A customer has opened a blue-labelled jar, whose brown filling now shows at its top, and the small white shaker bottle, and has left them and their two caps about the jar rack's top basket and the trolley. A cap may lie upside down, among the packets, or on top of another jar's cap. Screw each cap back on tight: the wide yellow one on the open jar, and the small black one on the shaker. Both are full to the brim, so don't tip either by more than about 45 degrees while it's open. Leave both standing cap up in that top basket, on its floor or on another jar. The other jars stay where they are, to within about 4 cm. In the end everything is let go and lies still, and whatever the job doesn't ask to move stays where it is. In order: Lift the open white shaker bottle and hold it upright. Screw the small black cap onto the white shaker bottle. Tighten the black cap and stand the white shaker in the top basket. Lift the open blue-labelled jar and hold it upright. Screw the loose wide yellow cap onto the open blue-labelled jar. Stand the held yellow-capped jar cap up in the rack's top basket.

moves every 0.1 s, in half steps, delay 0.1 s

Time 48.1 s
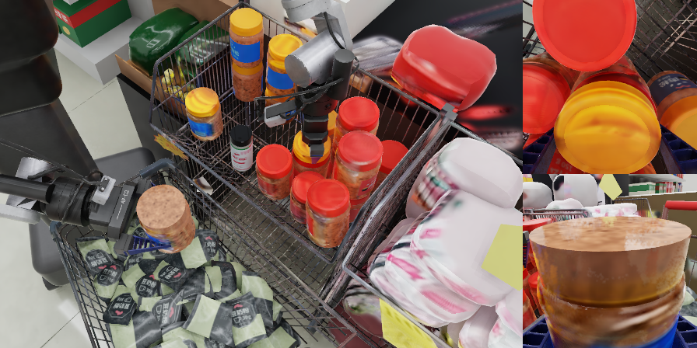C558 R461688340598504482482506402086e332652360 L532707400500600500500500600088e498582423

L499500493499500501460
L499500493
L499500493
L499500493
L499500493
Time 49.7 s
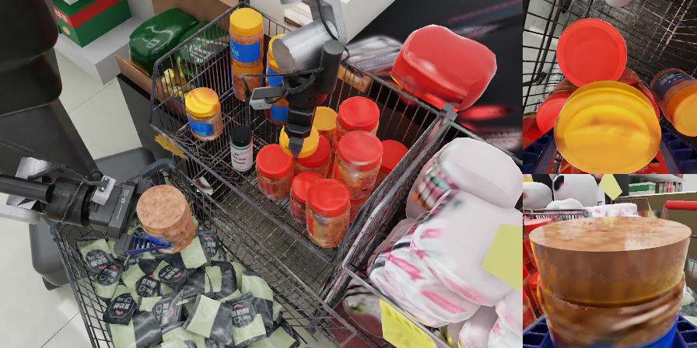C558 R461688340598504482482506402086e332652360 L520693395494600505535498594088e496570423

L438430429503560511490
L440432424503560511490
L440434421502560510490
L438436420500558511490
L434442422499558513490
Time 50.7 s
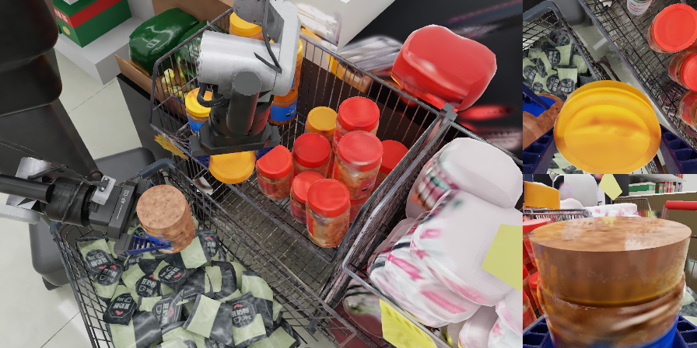C558 R461688340598504482482506402086e332652360 L484664360487597519599511511088e498576411

L416466435490564504490
L416472437489564503490e498554431
L416478440489566503490e492550425
L419482443489568503490
L442502457490568502490
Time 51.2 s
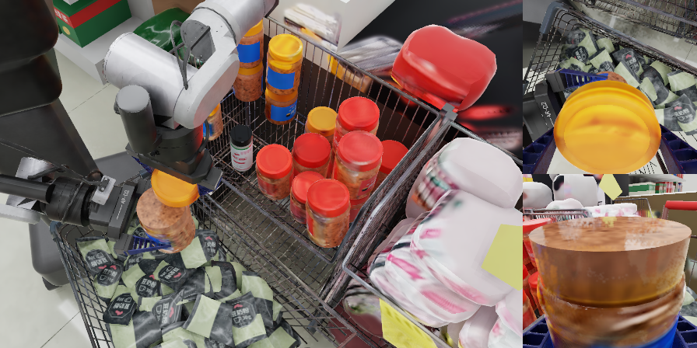C558 R461688340598504482482506402086e332652360 L464659346492598517589514457088e498588396

L461522471492564500490
L483534489496546499490
L496536499496534499490e499496493
L504524501499516499490e501486501
L507506501
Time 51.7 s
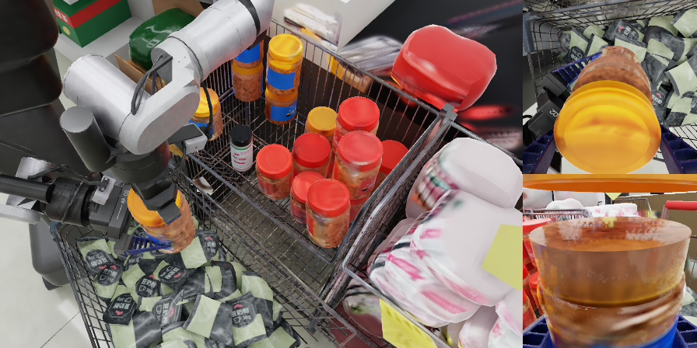C558 R461688340598504482482506402086e332652360 L456665341499599513561511421088e495593387

L506498497
L504498499
L506500500
L506500500
hold
hold
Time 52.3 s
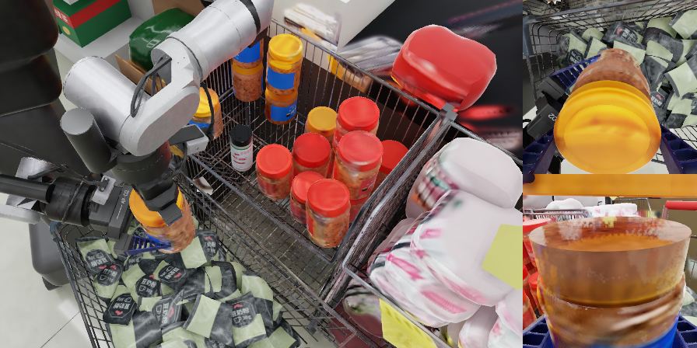C558 R461688340598504482482506402086e332652360 L457665341499599513561511422088e496592388

hold
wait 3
L500512503494500500505
L499524507489500500500
L497532511494502500500
L497532509
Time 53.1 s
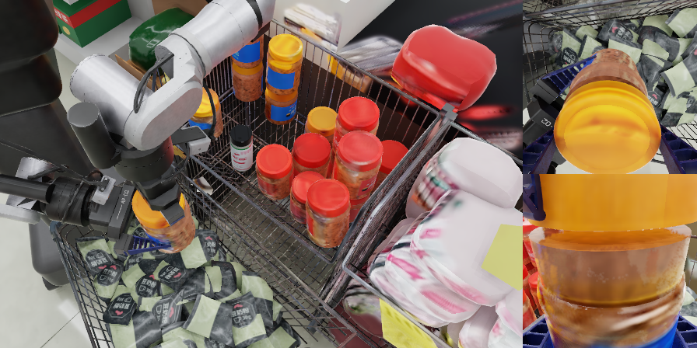C558 R461688340598504482482506402086e332652360 L457669342500600508561506421089e496592390

L496528504
L496524504
L497514503
L497506503
R501494499 L497502503
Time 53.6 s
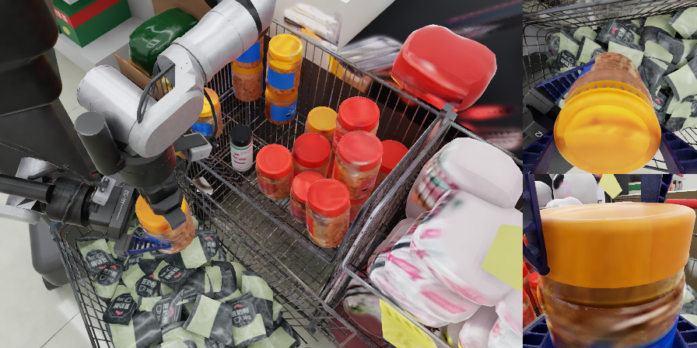C558 R461689341598505482482507402086e332652360 L457673342500600508561506421089e496594391

R501496499 L497502503
R501496499 L497504503
R501496499 L497504503
R501496499 L497502503
R501496499
R501496499
R501496499
R501496499
R501496499
hold
L500502503503538503500
L500502503504576504500
L501502504504584504500
L500502506504586504500
L500502506503548503500
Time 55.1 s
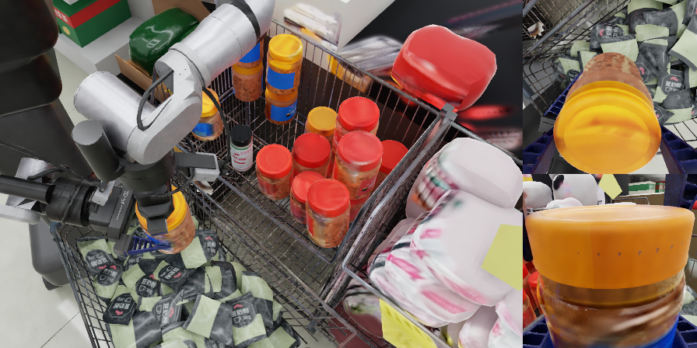C558 R461688340598504482482507402086e332652360 L458673342502600509504509400089e496595388

L499502504503510500500
L497502506
L497502506
L499502504
L499502504
L497504506
L499504507
L499502507
L497502506
L497502506
L499504507
L499504507
L499502507501538501500
L499502507501576504500
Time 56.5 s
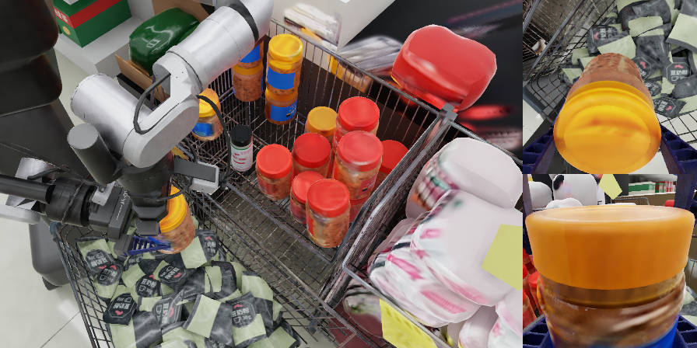C558 R461688340598505482482506402086e332652360 L458673342503600509488509401089e495595387

L500502508503588506500
L500502508503588506500
R497508500 L499502507503548503500
R497508500 L499502507501510499500
R496508499 L499502507
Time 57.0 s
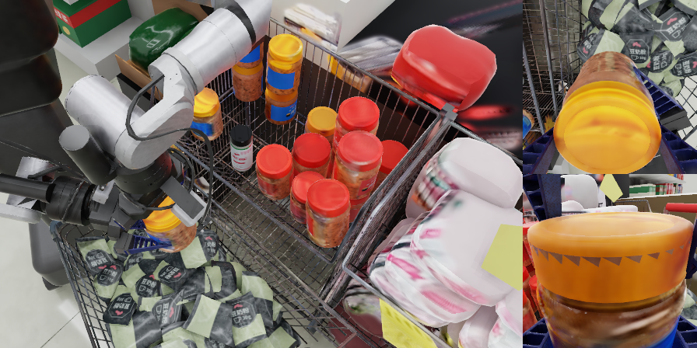C558 R462687341598504483482506402086e332652360 L458673341504600507438508422089e495594386

R497508500 L499500507
R497506500 L499500507
R497506500 L499500507
R497506500 L499500507
R497506500 L500500506
R497506500 L500500506
R499506499 L500500506
R499504499 L500500506
R497504497 L500500506
R497506497 L499500504
R497504497 L499500504
R497504497 L499500504
R497504497 L500500503
R497504497 L500500503
R497504497 L501502504
R497504497 L501504504
R497504497 L501504504503536503500
R497504497 L501504504501572504500
R497502497 L503502503501580504500
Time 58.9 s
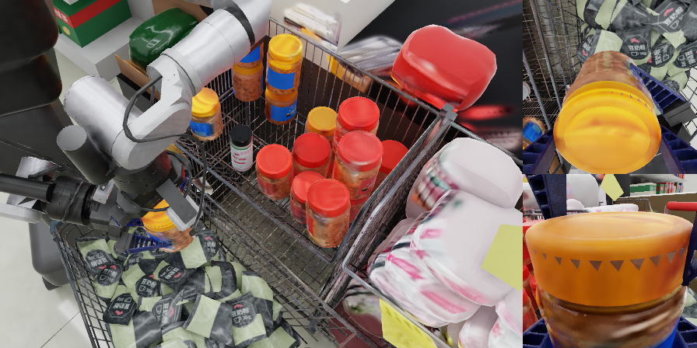C558 R462688341598504483483506402086e332652360 L458674342505600506419507441089e495594385

R497502497 L501500501500582503500
R499502496 L501500501500582503500
R499502496 L501500501500582503500
R499502496 L501500501501582504500
R499502496 L501500501501582504500
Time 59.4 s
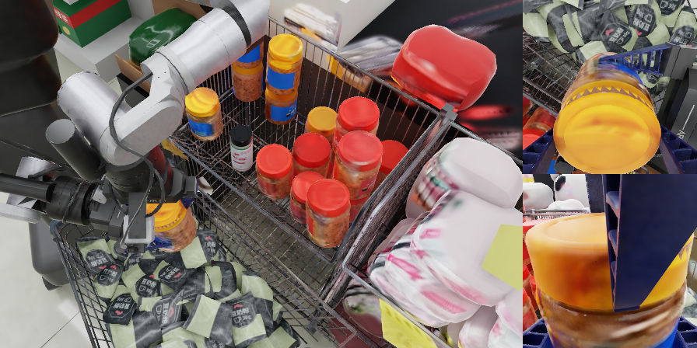C558 R462688341598504483483506402086e332652360 L458674341504600503401504516088e495593385

R499502496 L501500501500580503500
R499502496 L501500501499580504500
R499502496 L501500501500546503500
R499502496 L501500501500510500500
hold
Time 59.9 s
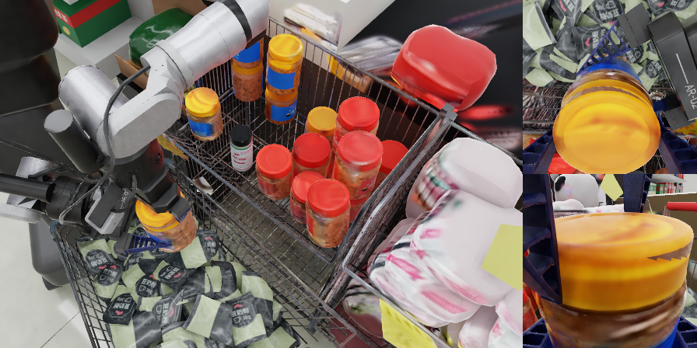C558 R462688341598504483483506402086e332652360 L457674341503600501421502562088e495591386

R497502497
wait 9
L503500503501530501500
L504500501500560503500
L504500499499540501500
L499498496499510501500
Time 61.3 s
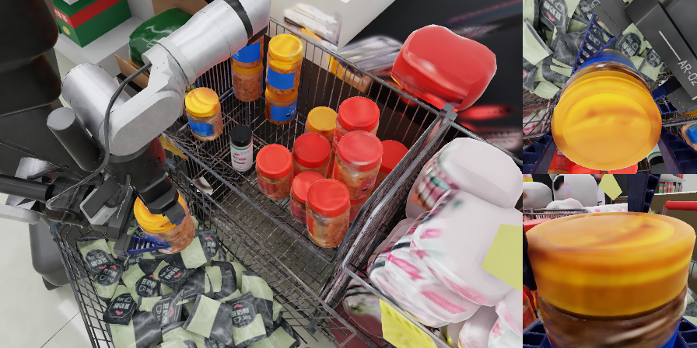C558 R461688340598504482482506402086e332652360 L458674342502600501440500580087e495591387

L499498496
L499498496
L497498494
L497498494
L499498496
L499498496
L497500497
L497500497
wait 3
L497500497499500499517
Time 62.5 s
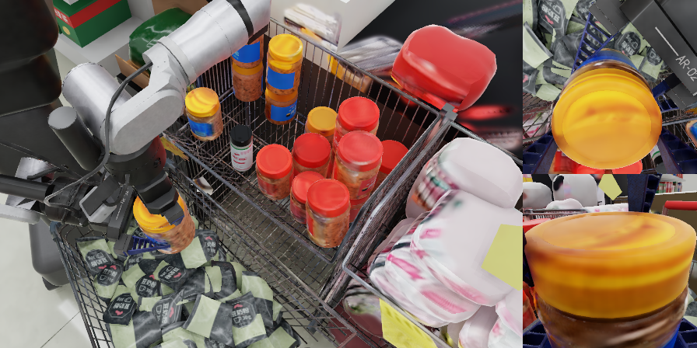C558 R461688340598504482482507402086e332652360 L458674342502600501441500580086e495591386

L499500499500500500517
L499494493503500497511
L496488484504498493500
L494490486503498494500
L501498496
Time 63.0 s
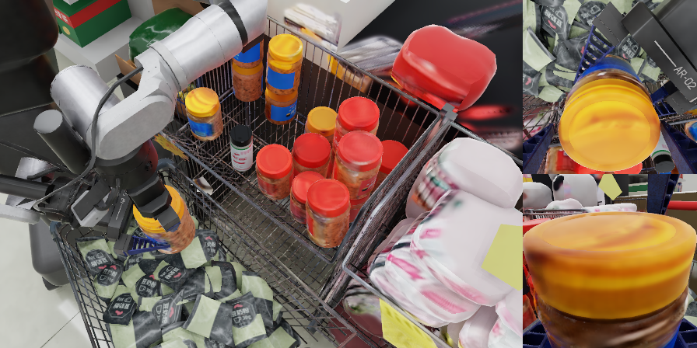C558 R461688340598504482482507402086e332652360 L455673339503600502441501580102e494591383

L506502503501500499460
L504502504501500499460
L507502499500500497460
L508502497500500497460
L508500497500500497460
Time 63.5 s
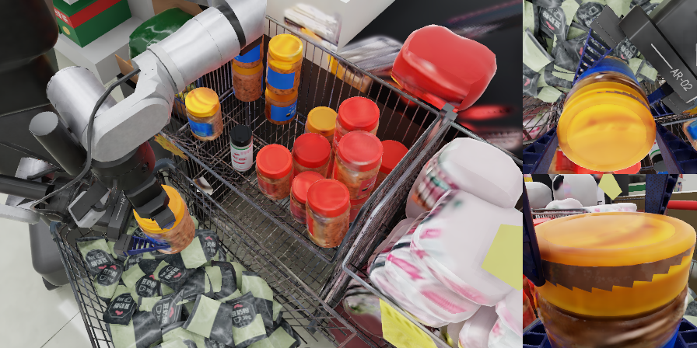C558 R461688340598504482482507402086e332652360 L455673340503600503441499581088e494592382

L508500497500498497460
L508500497
L508500497
L508500497
L507500499
L507500499
L508500497
L508500497
L508500497
L507500499
R503500500500500500519 L507500499
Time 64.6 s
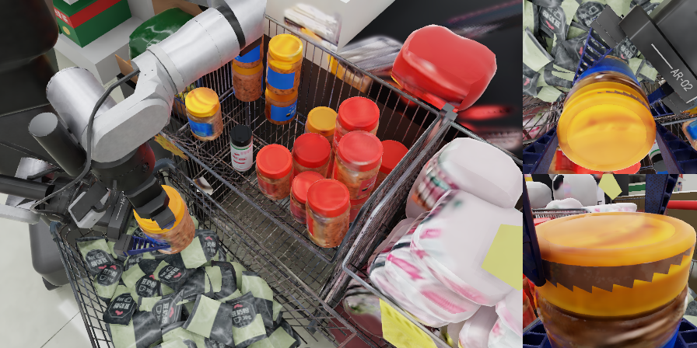C558 R461688340598504482482506402086e331652360 L455673340503600503440499580088e494592382

R503500500500500500519 L508500497
R476500505501500501516 L507500499
R446510503
R410512510 L517496500500494500490
R388508517 L535494495500486503490
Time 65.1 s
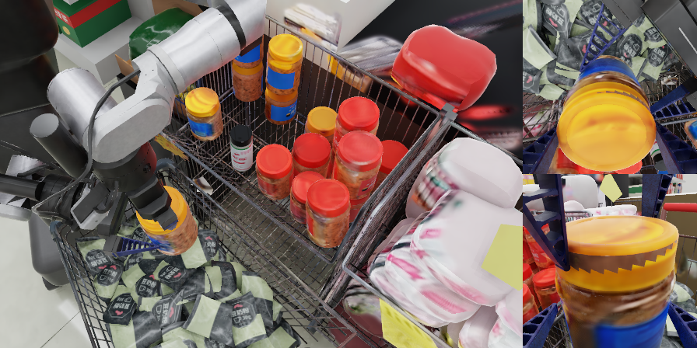C558 R452687342598504483482507402103e323652361 L457673339504600503439500579088e495590385

R401508515 L558494515500478503490
R429506512 L571494539500474503490
R463506506 L581496568501474501490
R486508500 L584496585500474503490
R497506497 L585496599503476503490
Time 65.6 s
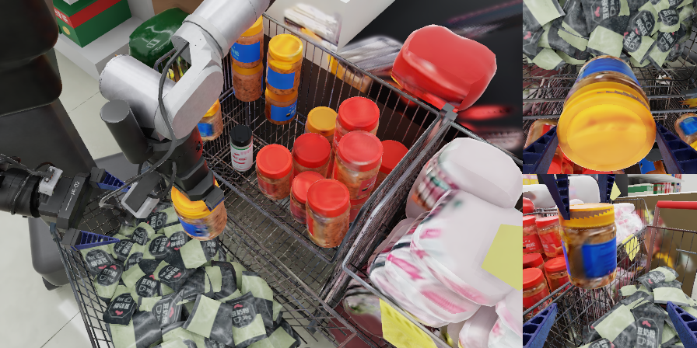C558 R437687345598504483482507402103e308650363 L476671351501600503423499564088e497580402

R497510497 L583496601503476503490
R496510496 L578498604501474501490
R494510497 L578500609503474500490
R497508497 L569500615503474500490
R497506497 L566500615503470500490
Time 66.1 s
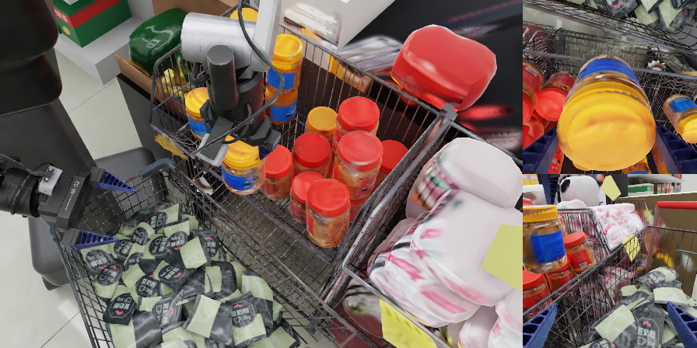C558 R437687345598504483482507402103e308650363 L496670377499600503411497545088e492560422

R499504499 L558502621503468500490
L552502621500466497490
L538504627500464497490e462448513
L530506630500462497490e469458509
L525528626500462497490
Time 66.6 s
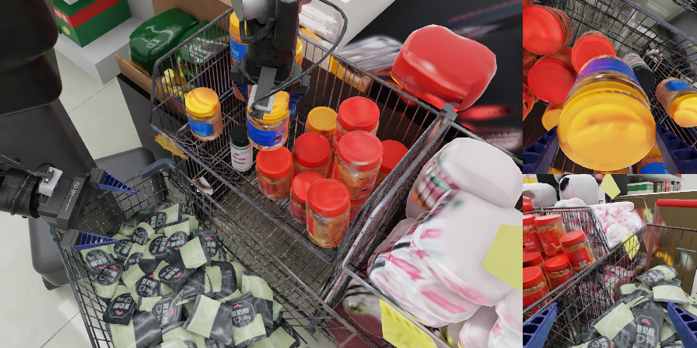C558 R437688345598505482482507402103e308650363 L508671407498600502401498516088e485548429

L523548617500462497490
L512582588499468499490
L511608558500472497490
L503624528499480499490
L503628517500486500490
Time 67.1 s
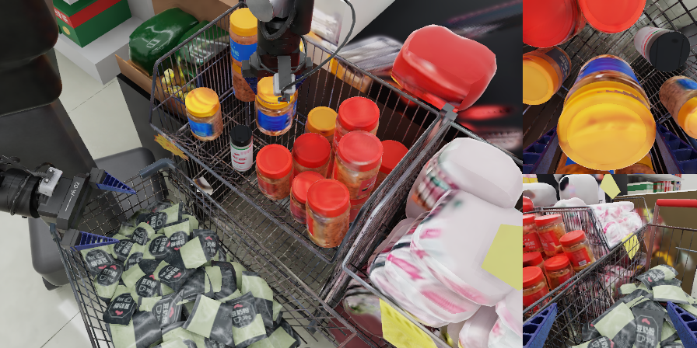C558 R437688345598505482482507402103e308650363 L511690425500600499400500491088e489556429

L502606510500490500490
L504582507501492499490
L504554507
L501534504
L504514507
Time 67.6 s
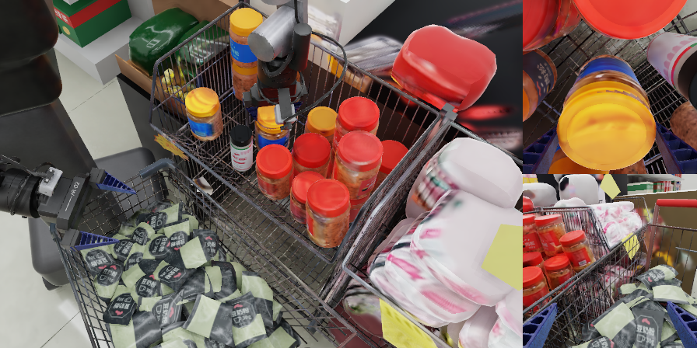C558 R437688345598505482482507402103e308650363 L511712426500600499401500484088e497576424

L501504504
hold
hold
hold
L499502501500498500516
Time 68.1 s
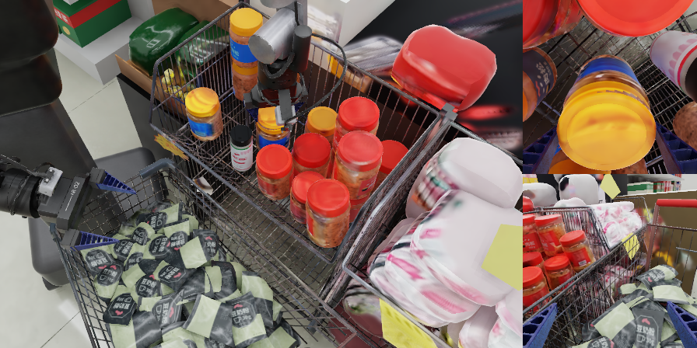C558 R437688345598505482482507402103e308650363 L512713427500600499401500484088e497577424

L500502500500498500516
L500484500500500500514
L500466500
L500440500
L496422499
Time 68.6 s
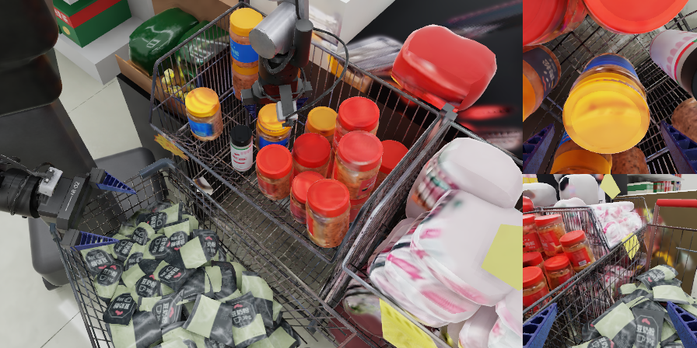C558 R437688345598505482482507402103e308650363 L512706427500600500401500483102e496572425

L496434496
L494452494
L496476496
L499494496
L497502497
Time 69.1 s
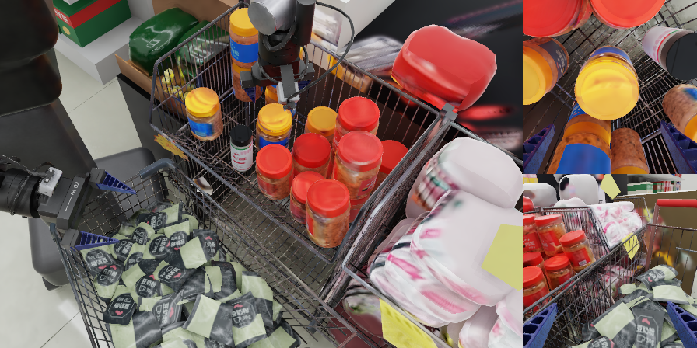C558 R437688345598505482482507402103e308650363 L512696427501600500401501483102e492562428

hold
hold
hold
hold
hold
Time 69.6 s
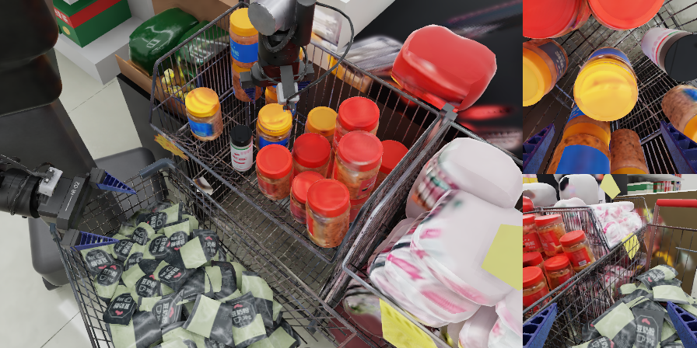C558 R437688345598505482482507402103e308650363 L512696427500600499401500483102e492562428

hold
hold
hold
hold
hold
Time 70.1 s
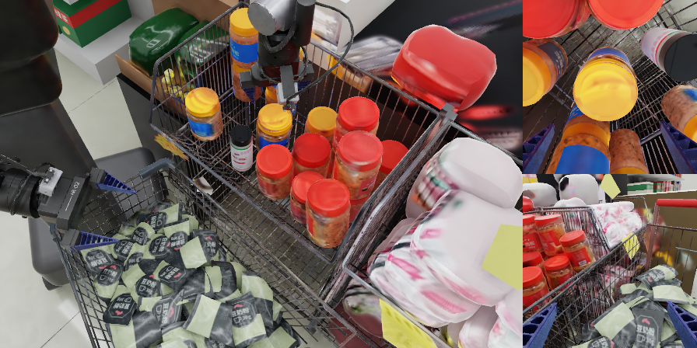C558 R437688345598505482482507402103e308650363 L512696427500600499401500483102e492562428

hold
hold
hold
hold
hold
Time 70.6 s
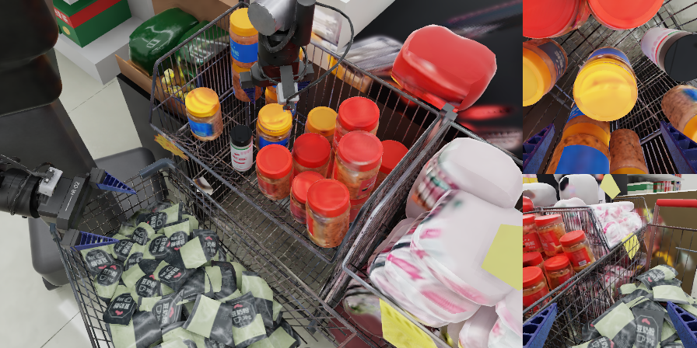C558 R437688345598505482482507402103e308650363 L512696427500600499401500483102e492562428

done
